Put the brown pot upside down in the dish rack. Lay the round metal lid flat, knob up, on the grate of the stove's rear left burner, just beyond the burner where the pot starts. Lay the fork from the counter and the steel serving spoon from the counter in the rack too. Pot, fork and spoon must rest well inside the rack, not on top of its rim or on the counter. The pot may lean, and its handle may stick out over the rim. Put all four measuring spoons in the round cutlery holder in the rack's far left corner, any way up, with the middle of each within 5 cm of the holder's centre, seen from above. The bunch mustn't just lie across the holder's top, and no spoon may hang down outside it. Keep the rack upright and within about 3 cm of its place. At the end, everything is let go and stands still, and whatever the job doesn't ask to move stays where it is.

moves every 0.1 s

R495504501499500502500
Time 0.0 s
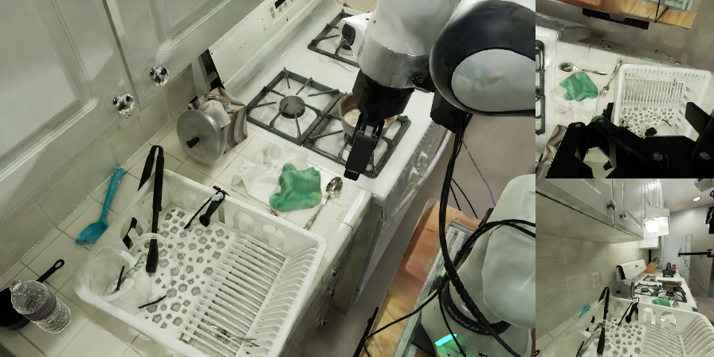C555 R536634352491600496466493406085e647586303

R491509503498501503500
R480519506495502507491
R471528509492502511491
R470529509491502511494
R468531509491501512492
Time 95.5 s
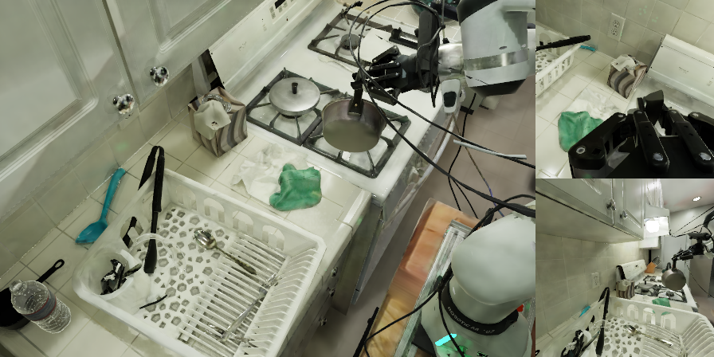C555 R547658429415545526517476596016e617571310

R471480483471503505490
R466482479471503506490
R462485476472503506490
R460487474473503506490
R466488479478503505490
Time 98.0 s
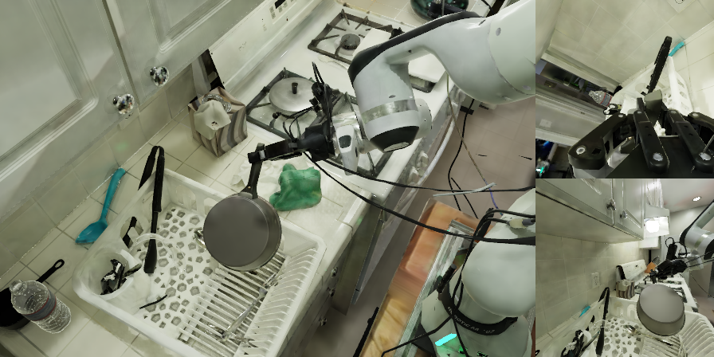C555 R492677388404527493518580557016e599569330

R494525497490503506490
R494523496490504507490
R495522496491503506490
R496519497492503505490
R497515498493503505490
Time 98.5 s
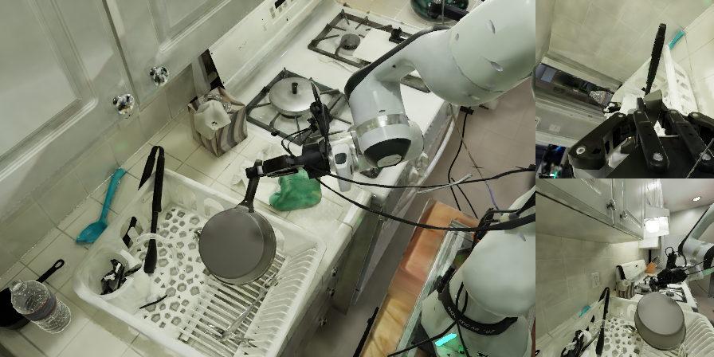C555 R491686386403523492516585549016e592570338

R497510500494503505490
R497508500494503505490
R497506501495502504490
R497506501495502504490
R497506501495502504490
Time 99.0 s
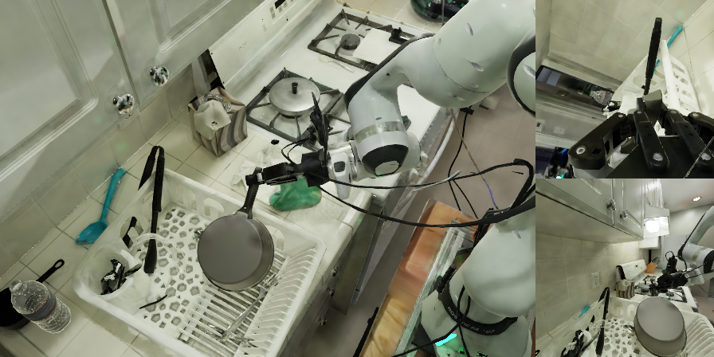C555 R490690384402520492515588546016e588571342

R497504502496502504490
R497502503496502503490
R497499504497502503490
R497497505497502503490
R497496504497502503490
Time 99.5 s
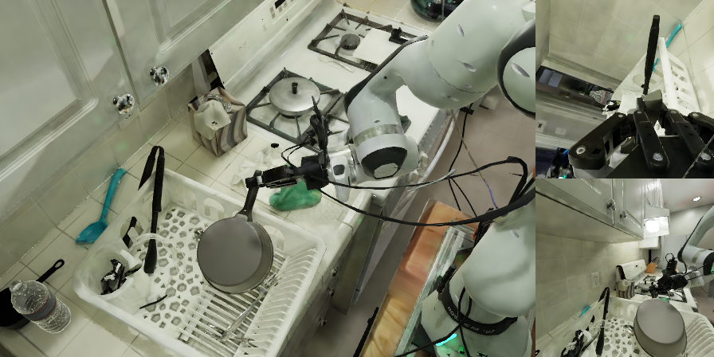C555 R490692384402520492514588545016e587572344

R497496504497502503490
R498497503498502502490
R499499502
hold
hold
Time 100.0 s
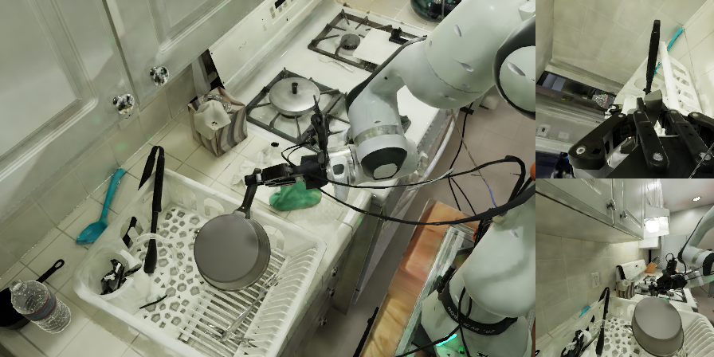C555 R490691385402517494513589543016e586572345

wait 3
R500503500
R500506500499501501490
R499513499500503502490
R499518499500504502490
R500520498501503501490
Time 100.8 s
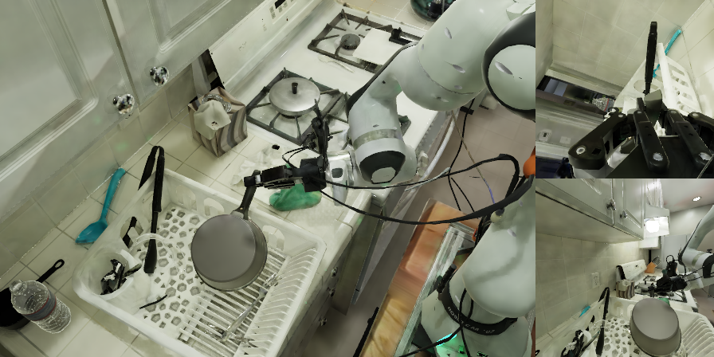C555 R489693385401516497513590541016e584574347

R501520497502502501490
R501517498
R500515499
R500511500502501501490
R500510500
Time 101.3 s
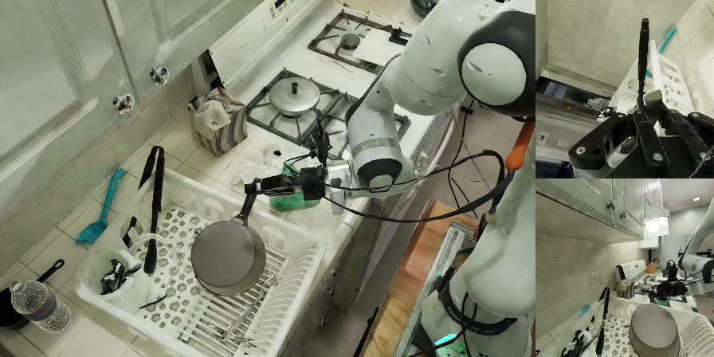C555 R489699385401515499513591540016e579576352

R500510500
R501509499
R501508499
R501506499
R501504499
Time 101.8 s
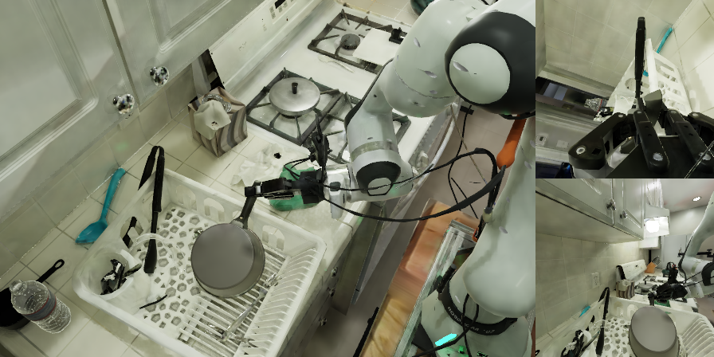C555 R489701385401515499513591540016e577578354

R501503500
hold
hold
R501501499502500500527
R501500499501500500527
